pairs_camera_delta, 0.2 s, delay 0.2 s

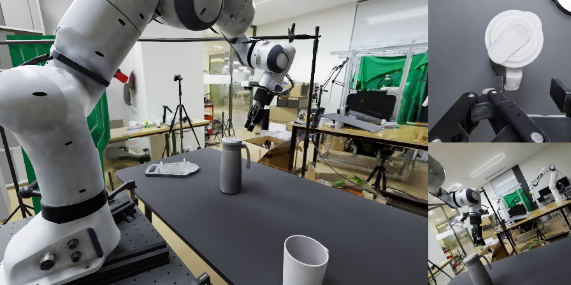R 145 -62 858, -40 89 22, -6 -27 96, 55. Camera 456, 0 -96 -27

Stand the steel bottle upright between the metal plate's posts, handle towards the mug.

position x=+18 y=+25 z=-2 rotation rx=+0.1 ry=-2.0 rz=+1.0 grip=+1
